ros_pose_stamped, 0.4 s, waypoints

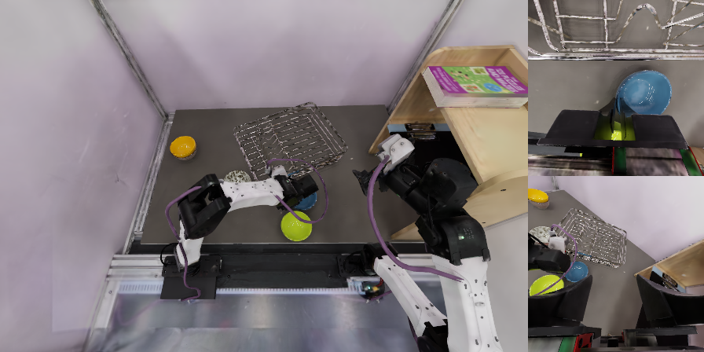R 219 -243 344, 88 41 -25, 48 -80 36, 89. L 238 -46 41, 53 2 -85, 38 -90 21, 6. Camera -111 19 854, 49 3 -87, 0 -100 -4
right_pose: {position: {x: 0.2187, y: -0.2431, z: 0.3441}, orientation: {x: -0.726, y: -0.317, z: -0.611, w: 0.017}}
right_gripper: {position: 0.0886}
left_pose: {position: {x: 0.2382, y: -0.0458, z: 0.0410}, orientation: {x: 0.937, y: 0.216, z: 0.271, w: 0.051}}
left_gripper: {position: 0.0065}

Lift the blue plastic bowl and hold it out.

right_pose: {position: {x: 0.2245, y: -0.2378, z: 0.3451}, orientation: {x: -0.728, y: -0.325, z: -0.603, w: 0.033}}
left_pose: {position: {x: 0.2392, y: -0.0653, z: 0.0862}, orientation: {x: 0.934, y: 0.209, z: 0.284, w: 0.061}}
left_gripper: {position: 0.0000}
